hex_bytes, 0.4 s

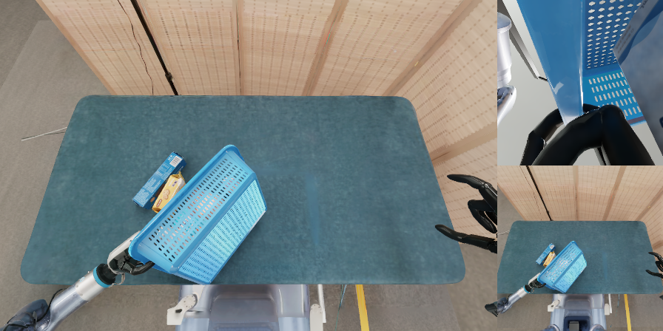R 378 398 84, -65 60 46, -14 -69 71, 100, tips -26 71 136, -32 156 134, -34 78 85, -46 79 69, -62 78 62. L -210 537 -17, 68 -71 -20, 39 12 91, 3, tips 15 99 103, 38 111 128, 37 79 83, 48 81 66, 63 82 57. Camera 733, 1 92 38, 100 -1 0

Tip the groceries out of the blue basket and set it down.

800800800800800800000800800800800800800800800800800800800800800800998882A2E84E77C841FFF800800800800800800800800800800800800800800800
